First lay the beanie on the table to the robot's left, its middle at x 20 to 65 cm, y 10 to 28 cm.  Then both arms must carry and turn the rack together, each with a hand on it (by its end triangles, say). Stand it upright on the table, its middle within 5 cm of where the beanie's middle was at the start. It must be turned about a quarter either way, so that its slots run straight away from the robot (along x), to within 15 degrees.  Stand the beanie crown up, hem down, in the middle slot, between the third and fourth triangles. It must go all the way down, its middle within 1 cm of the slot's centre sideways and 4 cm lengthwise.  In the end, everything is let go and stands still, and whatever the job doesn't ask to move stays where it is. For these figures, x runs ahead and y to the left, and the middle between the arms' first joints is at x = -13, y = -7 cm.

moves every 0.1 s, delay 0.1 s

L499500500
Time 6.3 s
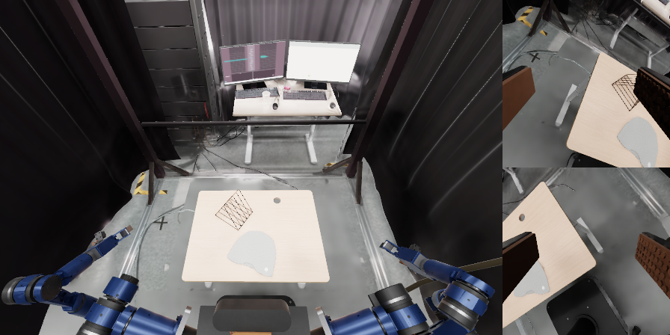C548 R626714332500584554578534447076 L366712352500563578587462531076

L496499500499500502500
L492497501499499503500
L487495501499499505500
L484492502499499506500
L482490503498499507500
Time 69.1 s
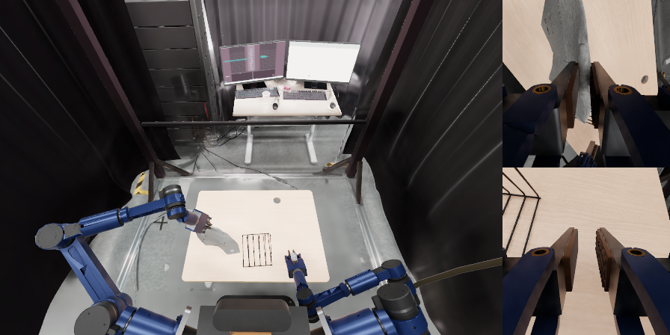C548 R546797365499566575599489510015 L445742373512593535538463585009

L508489501500507501492
L509490501501508500492
L510490502501508500492
L510490501501507500492
L510490501501507500492
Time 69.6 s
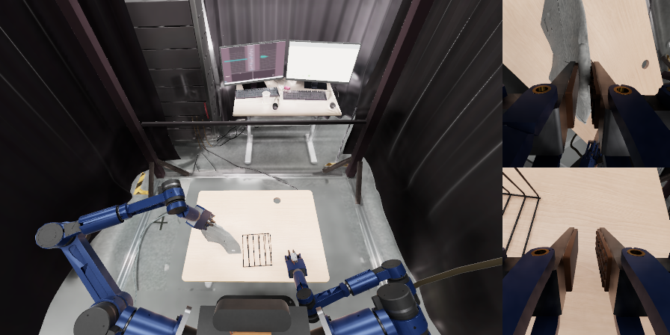C548 R546797365499566575599489510015 L450736374516593533550463578009

L508491501500507500492
L509492501500507500492
L511492501501508501492
L511492501501508501492
L511492501501508500492
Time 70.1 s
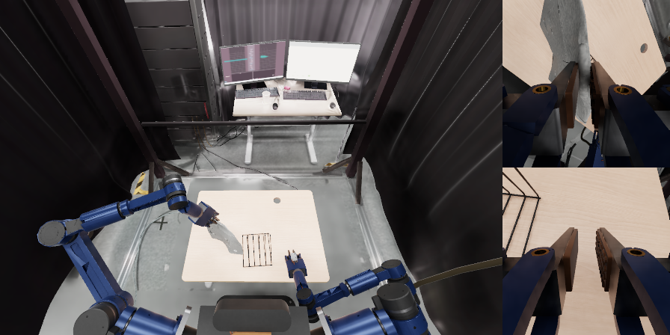C548 R546797365499566575599489510015 L455731375520593532561463570009

L509494501500506500492
L509494501500506500492
L512494501501508500492
L512494501501508500492
L512493501500508500492
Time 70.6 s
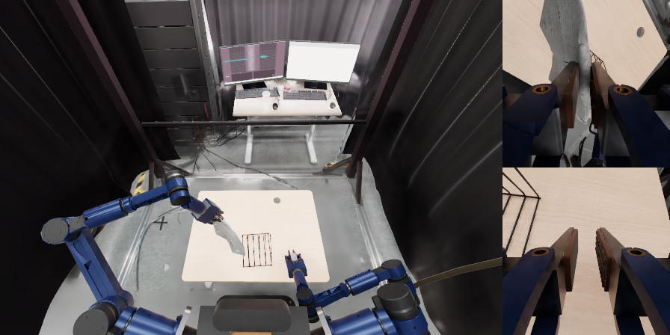C548 R546797365499566575599489510015 L461728375524592530571462560009

L509495501500506500492
L510496501500506500492
L513496502500508500492
L513496502500509500492
L513495501500508500492
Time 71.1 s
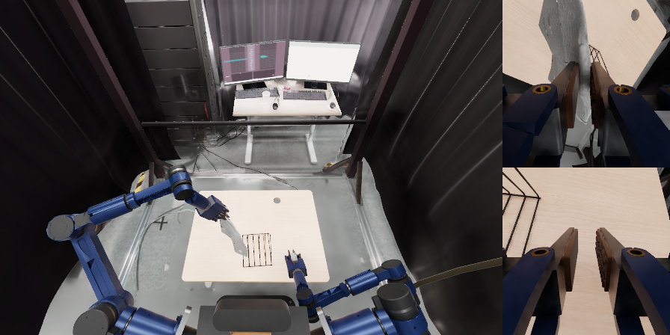C548 R546797365499566575599489510015 L467725376528592526579462549009

L510496500500506500492
L510497501500506500492
L513497502500508500492
L514498501500508500492
L513498501500508500492
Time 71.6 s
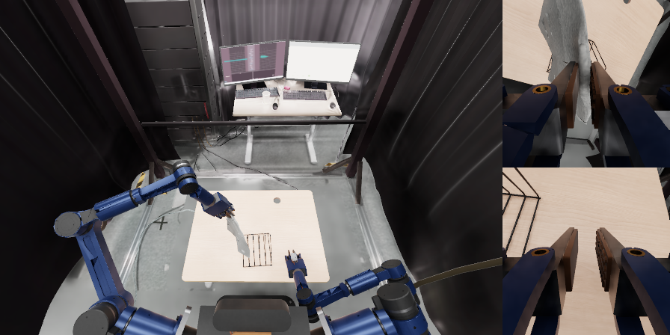C548 R546797365499566575599489510015 L474722377532592522585462537009

L511498501500507500492
L511498501500506500492
L513498501500507500492
L514499501500508500492
L514499501500508500492
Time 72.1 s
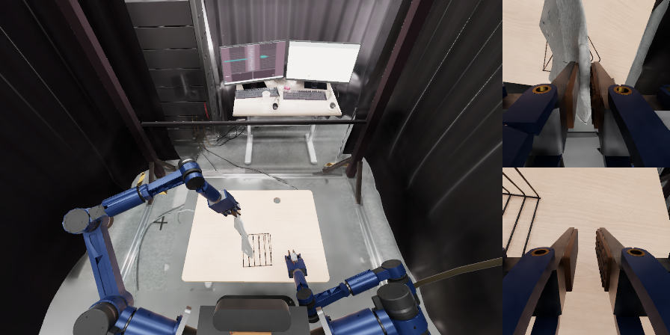C548 R546797365499566575599489510015 L481721377535592518589462525009

L512499501500507500492
L512499501500506500492
L513500501500506500492
L512500501500506500492
L511500500500505500492
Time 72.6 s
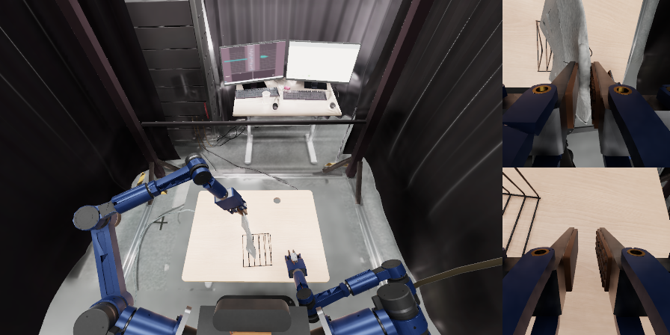C548 R546797365499566575599489510015 L488720378537592513591461513009

L510500500500504500492
L509499501500504500492
L507500501500504501492
L506500500
L506500500
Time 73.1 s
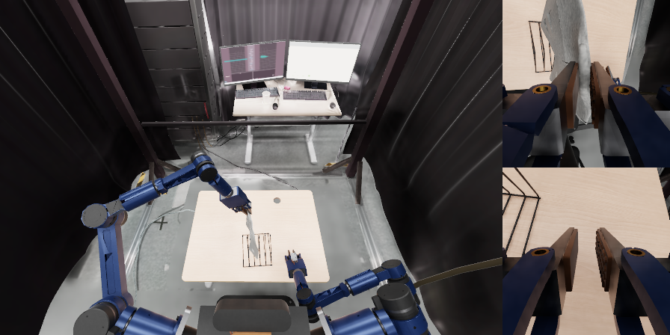C548 R546797365499566575599489510015 L492720379537592510592462506009

L506500500
L506500500
L505500500
L504500500500501500492
L504500501
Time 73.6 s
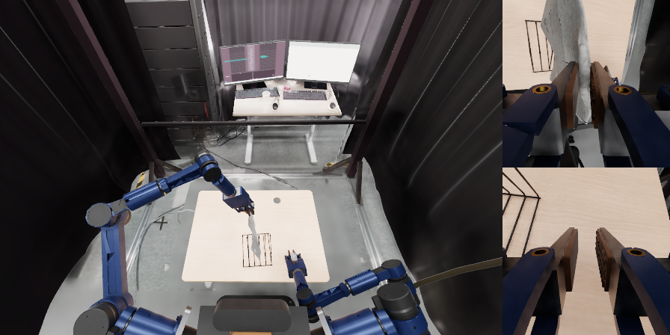C548 R546797365499566575599489510015 L495721379537592510592462506009

L504500501
L503500500
L503500500
L503500500
L502500500
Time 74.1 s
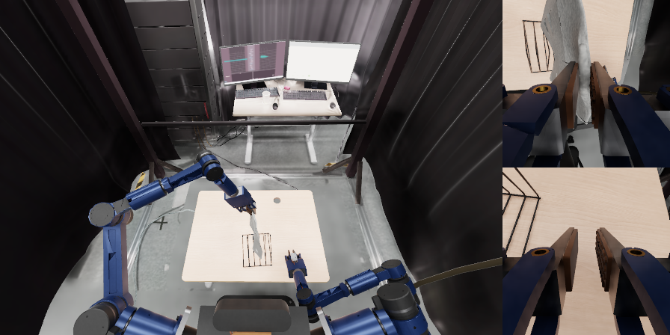C548 R546797365499566575599489510015 L497721379537592510592462506009

L502500500500501500492
L503500500
L503500500
L502500500
L502500501
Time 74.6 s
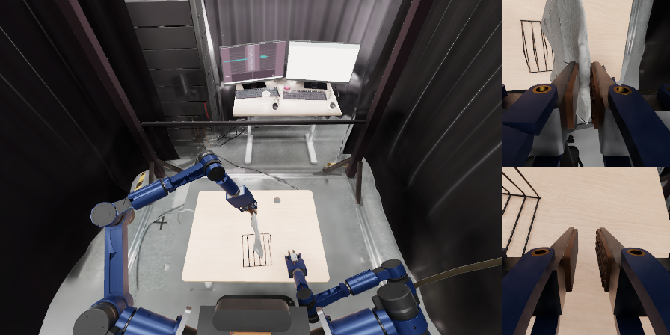C548 R546797365499566575599489510015 L498720379537592510592462505009

L502500500
L502500500
L503500500
L502500500
hold
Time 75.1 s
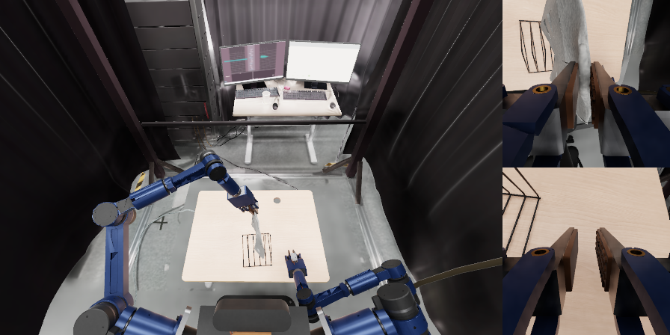C548 R546797365499566575599489510015 L499721379537592510592462505009

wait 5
L499504500
L497507500
L497509500
L498511500
L499512500
L500513500
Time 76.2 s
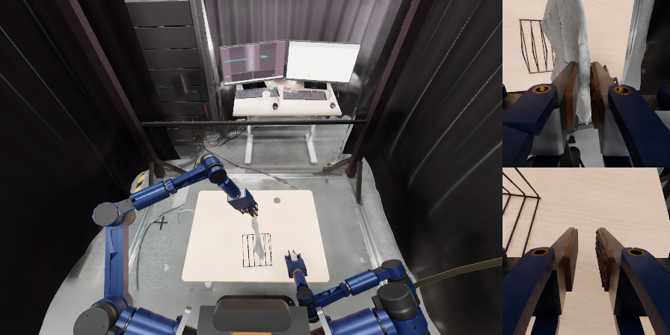C548 R546797365499566575599489510015 L499725379537592509593463504009

L501514500
L501514499
L501513499
L501513500
L502513500
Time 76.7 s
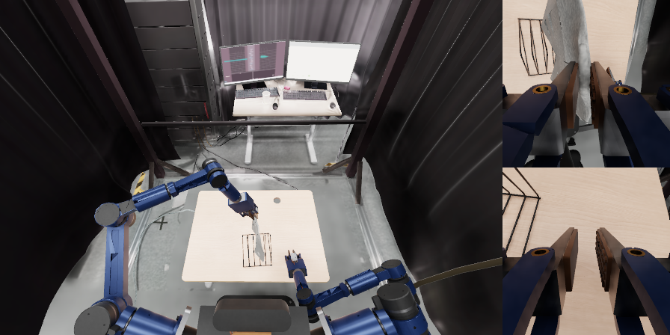C548 R546797365499566575599489510015 L499731379537592510593462505009

L502514500
L501512500
L501512500
L501513500
L501514499
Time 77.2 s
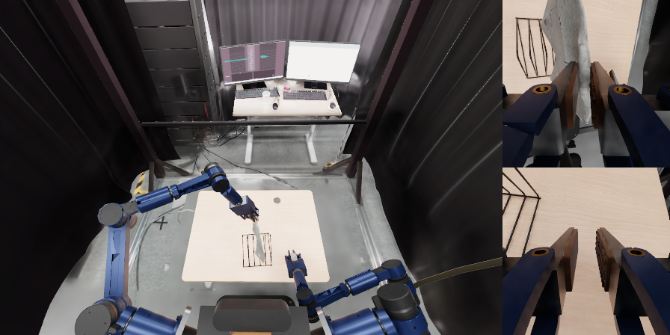C548 R546797365499566575599489510015 L500738380537592510593462505009

L501512499
L500511500
L500513500
L500514500
L500510499
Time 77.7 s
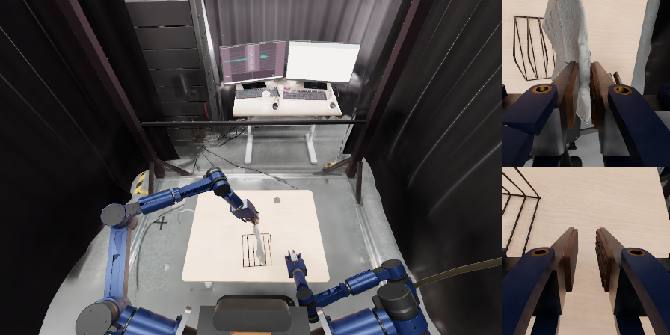C548 R546797365499566575599489510015 L500745380537592510593462505009

L499510499
L499512500500501501492
L498514500
L499509499500500501492
L498509499499499503492
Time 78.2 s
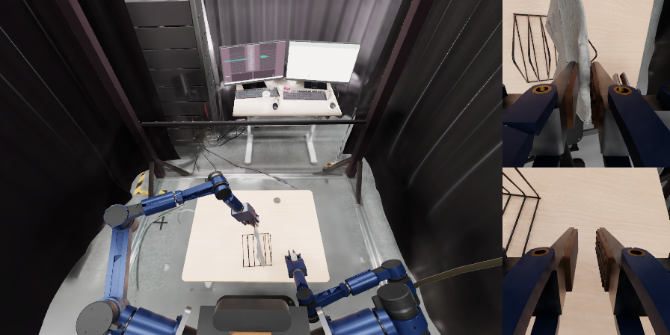C548 R546797365499566575599489510015 L500751379536593509593463504009

L497512500499500504492
L498512500500500504492
L498509500500500503492
L498508499500500503492
L497508500500500504492
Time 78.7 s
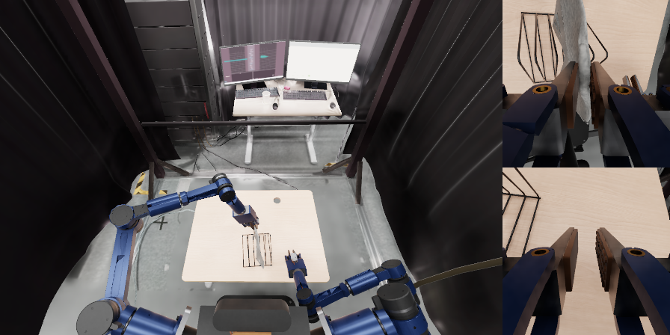C548 R546797365499566575599489510015 L499757379530595509595469505009

L497508499499500503492
L498507499500499503492
L498507500500499503492
L499506500500500502492
L499503500
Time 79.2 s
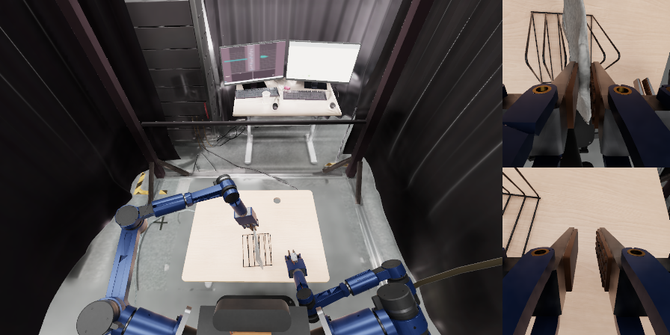C548 R546797365499566575599489510015 L497760379524597509597475506009

L499503500
L499504500
L500504500500500501492
L500504500
L500504499
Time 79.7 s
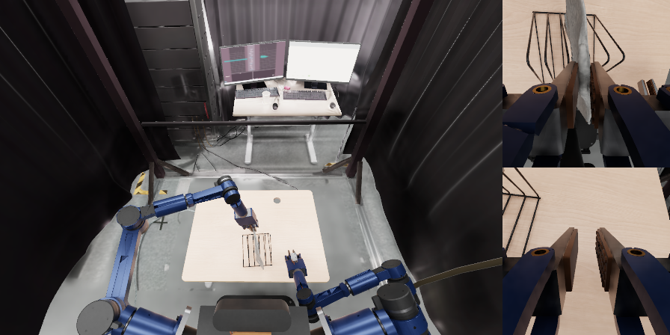C548 R546797365499566575599489510015 L497762379523597509597476505009

L499504500
L500503500
L500502500499500501492
L500503500
L500503500
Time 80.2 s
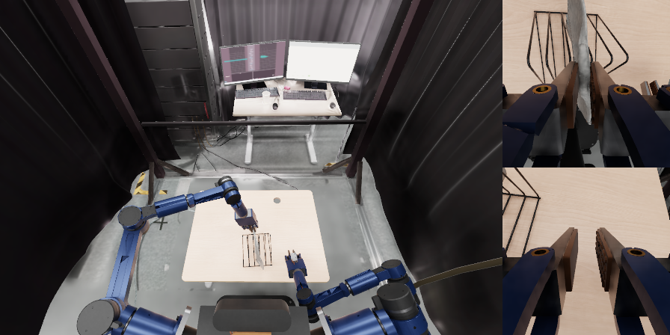C548 R546797365499566575599489510015 L497764379522597508597477506009

L499502500
L500502500
L500503500
L500502500
L499502500500500501492
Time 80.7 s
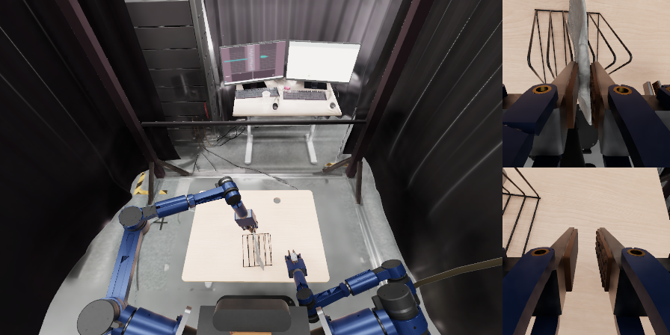C548 R546797365499566575599489510015 L496765379522597508597478506009

L499503500
L500503499
hold
hold
hold
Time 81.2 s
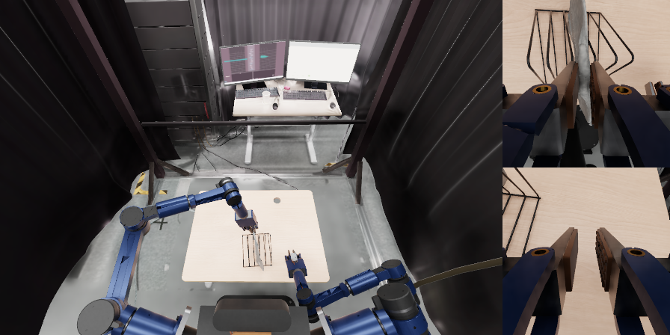C548 R546797365499566575599489510015 L496766379521597508597478505009

hold
hold
L500500500500500500524
L500500501500500500524
L500500500500500500520
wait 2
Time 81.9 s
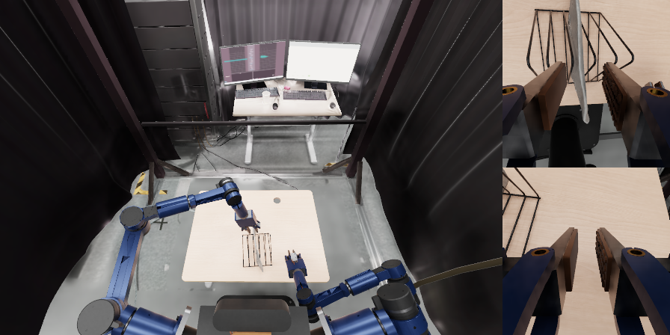C548 R546797365499566575599489510015 L496766379521597508597478506031

hold
hold
L500494500
L500488500
L500486501
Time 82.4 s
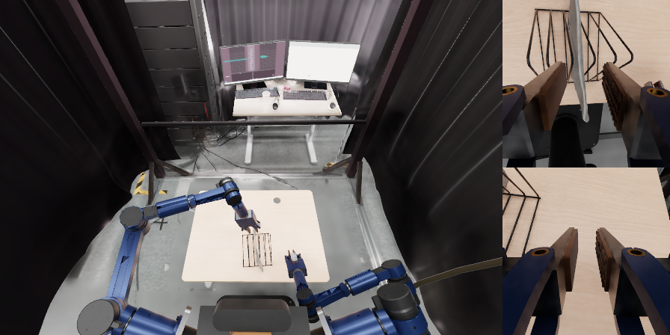C548 R546797365499566575599489510015 L497765379521597508598478505031

L500490501
L500490500
L500487500
L501486501
L501486501
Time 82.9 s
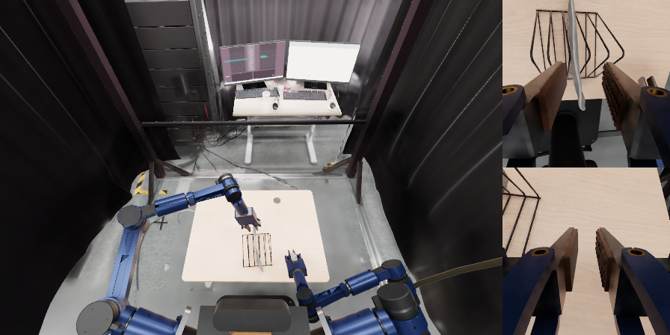C548 R546797365499566575599489510015 L497759378521597508598479505031

L500486500
L500486500
L500488500
L500494501
hold
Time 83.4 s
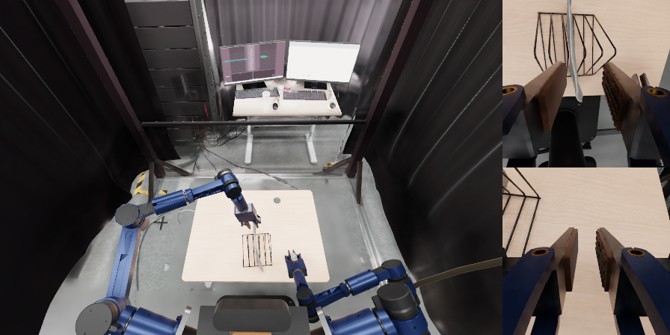C548 R546797365499566575599489510015 L497752378521597508598479505031

hold
hold
hold
hold
hold
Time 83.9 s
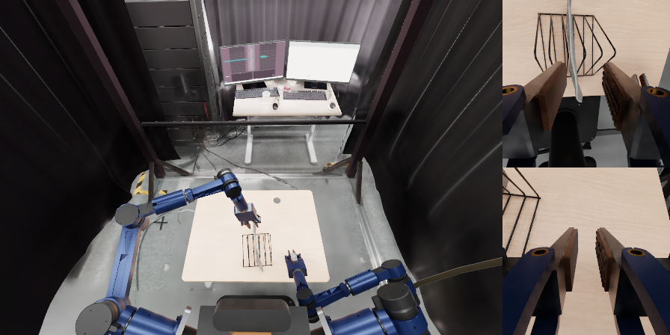C548 R546797365499566575599489510015 L497752378521597508598478505031

hold
hold
hold
hold
hold
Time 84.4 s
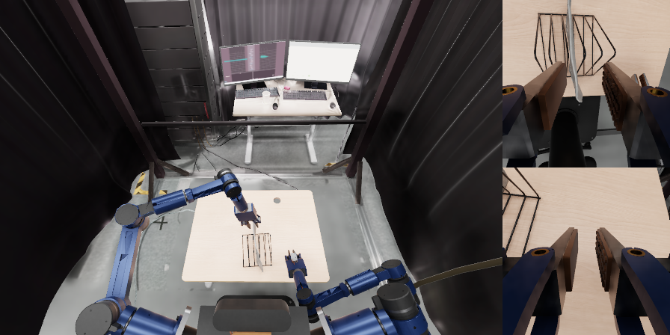C548 R546797365499566575599489510015 L497752378521597508598478505031

hold
hold
hold
hold
hold
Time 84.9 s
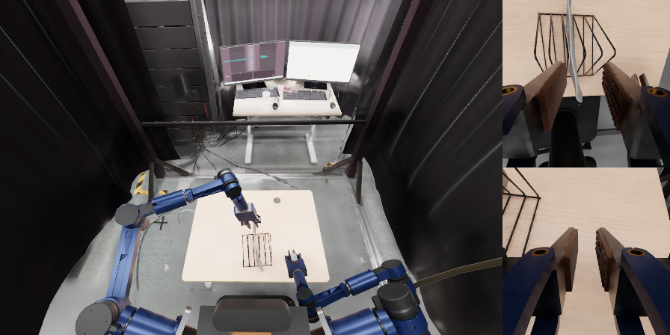C548 R546797365499566575599489510015 L497752378521597508598478505031

done
